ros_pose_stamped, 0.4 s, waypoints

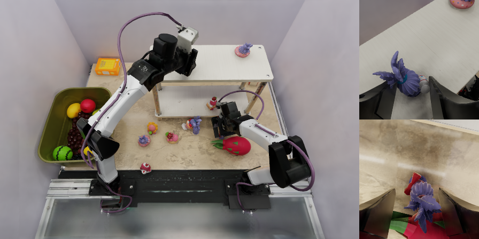R 262 -217 44, 43 9 -90, 21 -98 0, 68. L 405 -35 390, 73 -59 -35, -63 -78 -1, 47. Camera -167 9 954, 49 -1 -87, -1 -100 1
right_pose: {position: {x: 0.2621, y: -0.2173, z: 0.0438}, orientation: {x: -0.968, y: -0.104, z: -0.225, w: 0.024}}
right_gripper: {position: 0.0684}
left_pose: {position: {x: 0.4052, y: -0.0352, z: 0.3904}, orientation: {x: 0.772, y: -0.278, z: 0.541, w: 0.187}}
left_gripper: {position: 0.0475}

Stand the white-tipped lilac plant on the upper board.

right_pose: {position: {x: 0.2630, y: -0.2181, z: 0.0387}, orientation: {x: -0.970, y: -0.106, z: -0.216, w: 0.022}}
right_gripper: {position: 0.0695}
left_pose: {position: {x: 0.3971, y: -0.0339, z: 0.3933}, orientation: {x: 0.771, y: -0.281, z: 0.539, w: 0.188}}
left_gripper: {position: 0.0024}
